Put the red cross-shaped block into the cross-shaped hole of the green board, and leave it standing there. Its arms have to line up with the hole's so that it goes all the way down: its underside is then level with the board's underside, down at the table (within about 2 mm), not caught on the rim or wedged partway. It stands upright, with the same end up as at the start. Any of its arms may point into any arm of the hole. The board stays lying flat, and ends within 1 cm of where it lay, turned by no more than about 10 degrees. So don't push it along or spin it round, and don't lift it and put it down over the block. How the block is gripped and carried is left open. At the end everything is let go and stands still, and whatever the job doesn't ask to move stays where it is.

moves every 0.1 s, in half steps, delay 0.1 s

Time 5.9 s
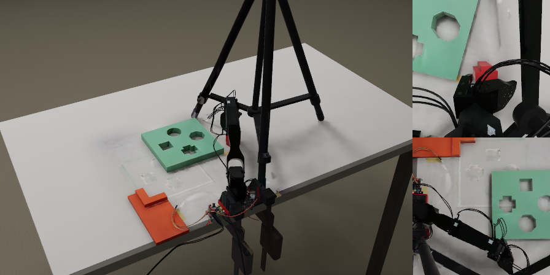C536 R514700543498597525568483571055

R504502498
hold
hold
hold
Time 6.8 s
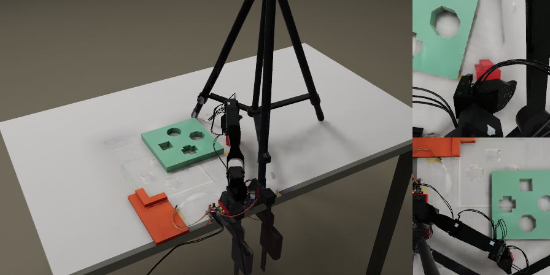C536 R515703543498598518569488571055

R500512502
R500514502
R500510502
R504504506504498500494
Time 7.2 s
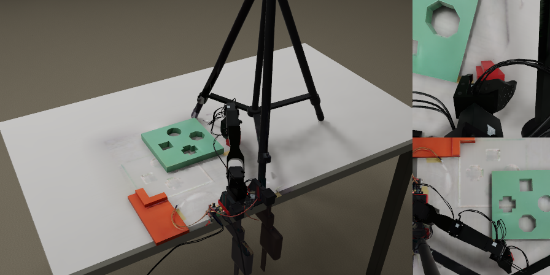C536 R515707543498599516569490572055

R509504507502498500494
R507502508502498500495
R500502504500498500460
R498500500500498500460
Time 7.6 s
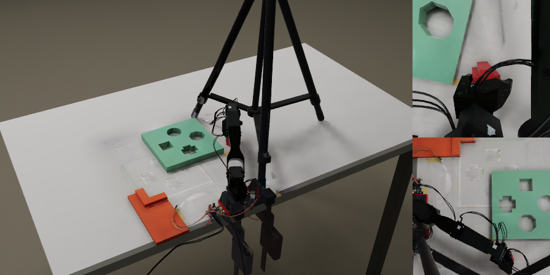C536 R516707544499598518570488571044

R500500500502498500460
R500500502502496500460
R500500498498498500460
hold
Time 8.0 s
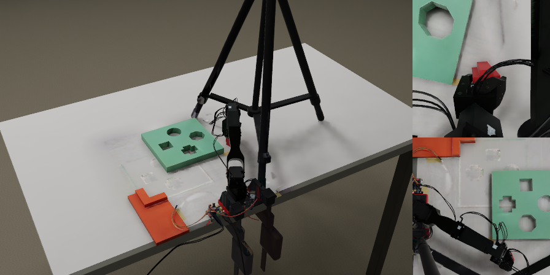C536 R516707544499598519569488571043

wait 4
R500494500502486498490
R500488502506472494490
R500490502506470494490
R500490502506470494490
